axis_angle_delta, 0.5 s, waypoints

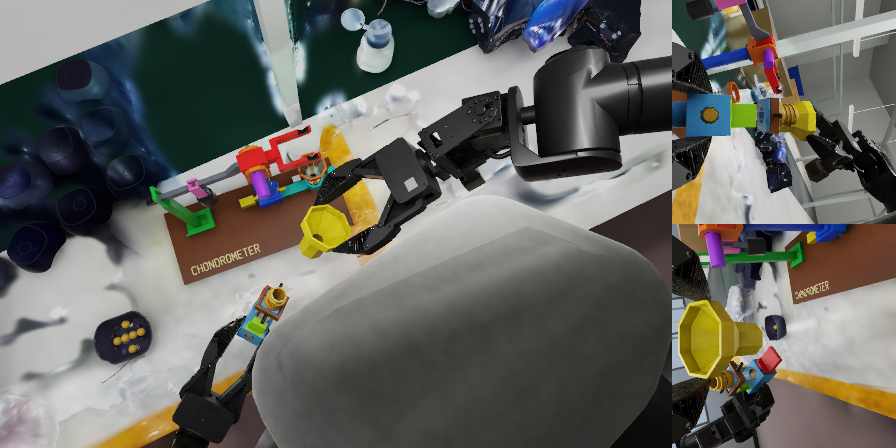R 262 5 258, -12 87 -48, -98 -4 19, 68. L 168 160 175, 66 -75 0, -73 -64 -23, 36. Camera 145 34 873, 19 -7 -98, -34 -94 0

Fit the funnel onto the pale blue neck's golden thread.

right position: 0.0 0.0 0.0; rotation: -0.62 0.70 -0.36 0.1; gripper: 2.7
left position: 2.4 -2.8 -2.5; rotation: -0.64 0.13 0.75 0.3; gripper: 0.0
